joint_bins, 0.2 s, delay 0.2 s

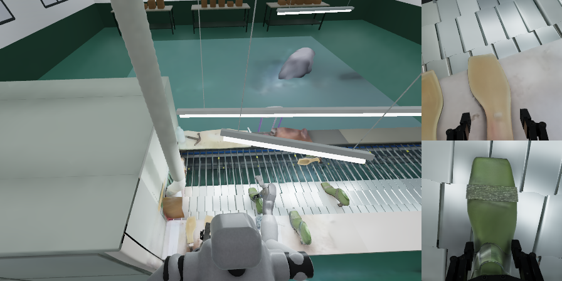R joints 23 -1 12 -72 -67 67 65, 496 -276 48, 26 4 -96, 17 -99 0, 50. L joints 27 42 48 -130 -37 24 51, 240 111 97, 69 -14 -71, -23 -97 -3, 65. Camera -95 79 1362, 68 0 -74, -2 -100 -2

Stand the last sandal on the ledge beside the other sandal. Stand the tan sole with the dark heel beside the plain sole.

132 132 135 134 130 126 124 0 128 128 128 128 128 128 128 234
